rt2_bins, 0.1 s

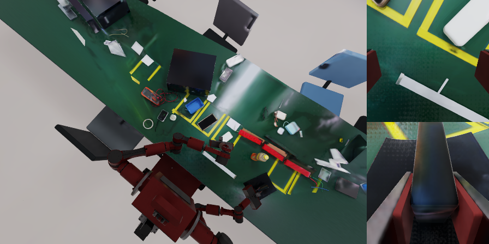R 447 -568 45, 78 -38 -50, -44 -90 0, 24. L 524 -62 188, 18 10 -98, 50 -87 0, 80. Camera 288 94 1472, 15 12 -98, 62 -79 0

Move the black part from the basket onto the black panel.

0 128 128 127 128 128 128 255 128 128 128 128 128 128 33
